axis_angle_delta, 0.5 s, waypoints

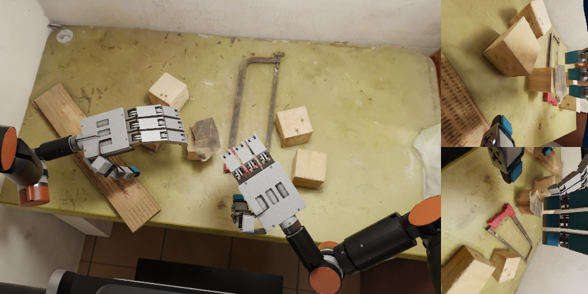R 357 -63 161, 37 15 -91, -91 -10 -39, 57, tips -102 -57 141, -112 -130 143, -84 -145 139, -58 -161 136. L 420 184 87, 15 -30 -94, 73 -61 31, 125, tips -103 41 146, -147 190 136, -116 205 135, -83 215 135. Camera 62 -55 1167, 35 4 -93, 12 -99 0

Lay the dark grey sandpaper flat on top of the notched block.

done
